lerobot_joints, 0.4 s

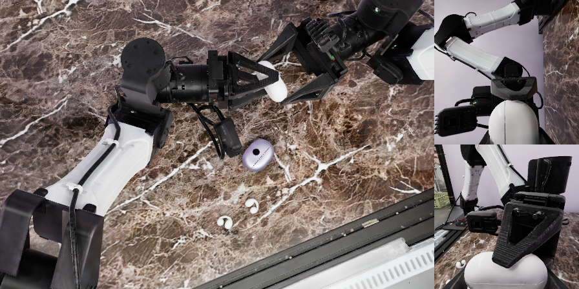R joints 32 112 52 59 -72 1, 299 -62 179, -16 99 0, 99 16 -2, 68. L joints -39 127 79 49 72 90, 299 -51 184, -35 -94 1, 0 -1 -100, 40. Camera 135 98 757, 18 -7 -98, -37 -93 0
{"right_j1.pos": 32.2, "right_j2.pos": 111.8, "right_j3.pos": 52.2, "right_j4.pos": 58.8, "right_j5.pos": -72.1, "right_j6.pos": 0.5, "right_grip.pos": 72, "left_j1.pos": -39.1, "left_j2.pos": 127.5, "left_j3.pos": 79.0, "left_j4.pos": 48.9, "left_j5.pos": 71.7, "left_j6.pos": 89.6, "left_grip.pos": 42}

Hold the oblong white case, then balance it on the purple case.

{"right_j1.pos": 32.2, "right_j2.pos": 111.8, "right_j3.pos": 52.2, "right_j4.pos": 58.8, "right_j5.pos": -72.0, "right_j6.pos": 0.5, "right_grip.pos": 29, "left_j1.pos": -39.1, "left_j2.pos": 127.5, "left_j3.pos": 79.0, "left_j4.pos": 48.9, "left_j5.pos": 71.7, "left_j6.pos": 89.6, "left_grip.pos": 59}
